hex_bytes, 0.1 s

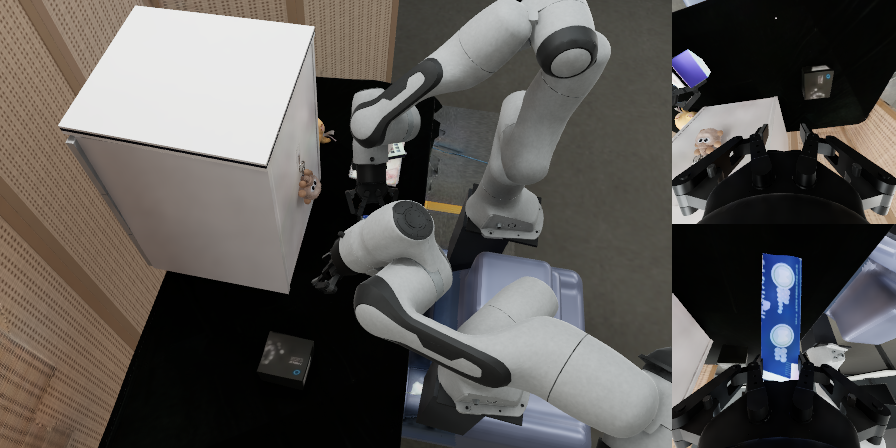R 94 1159 707, 5 70 -71, 100 -2 4, 46. L -25 982 485, -44 88 17, -36 0 -93, 50. Camera 1317, 0 85 52, 100 0 0

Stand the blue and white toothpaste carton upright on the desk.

7B37F684287174383F93680080080080080080068C
